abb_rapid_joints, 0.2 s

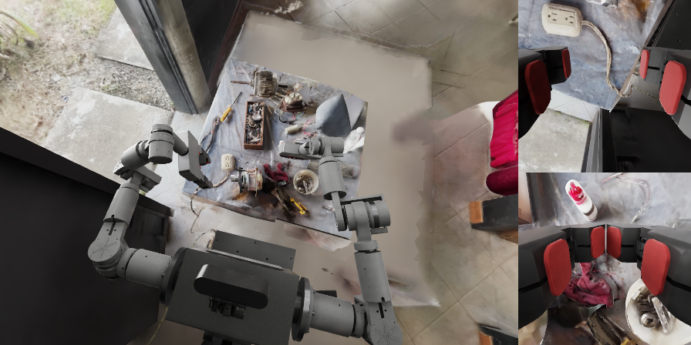R joints 4 110 75 16 20 60 9, 640 -90 88, 28 12 -95, 9 -99 -10, 3. L joints -153 -74 136 -106 -69 123 -3, 415 289 189, 3 -10 -99, -95 -31 0, 106. Camera 128 -36 1303, 30 7 -95, 23 -97 0
T_ROB_R: MoveAbsJ [3.9,109.6,74.7,16.2,20.2,60.1,9.0], vmax, fine, tool0;
T_ROB_R: g_MoveTo 3.0;
T_ROB_L: MoveAbsJ [-152.8,-74.5,136.4,-105.6,-68.7,122.5,-3.5], vmax, fine, tool0;
T_ROB_L: g_MoveTo 106.0;

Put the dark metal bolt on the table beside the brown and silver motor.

T_ROB_R: MoveAbsJ [2.7,110.0,74.0,16.3,20.0,59.0,10.9], vmax, fine, tool0;
T_ROB_R: g_MoveTo 0.0;
